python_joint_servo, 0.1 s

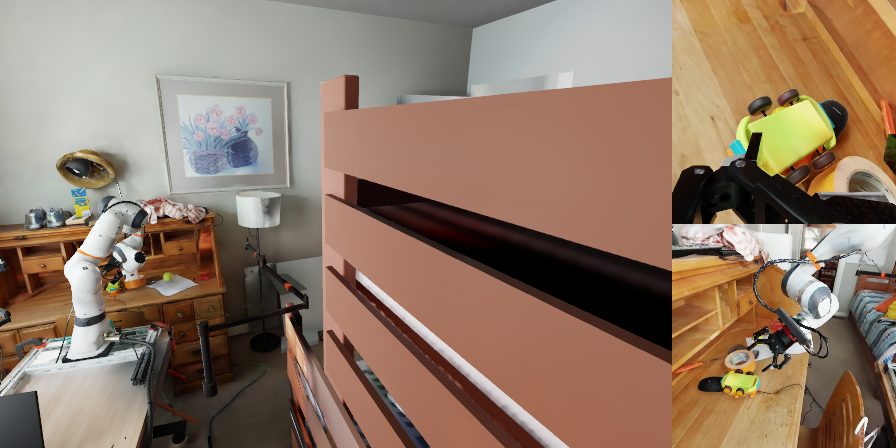R joints -59 35 56 -132 107 158 -19, 578 69 122, 60 60 -53, 80 -38 47, 89. Camera -1668 -699 1016, 92 -27 -28, -28 -96 0
arm.servo_j([-1.034, 0.615, 0.978, -2.310, 1.865, 2.763, -0.340])
arm.gripper.move(0.089)

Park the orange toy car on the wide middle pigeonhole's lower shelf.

arm.servo_j([-1.096, 0.643, 0.958, -2.420, 2.230, 2.644, -0.464])
arm.gripper.move(0.088)
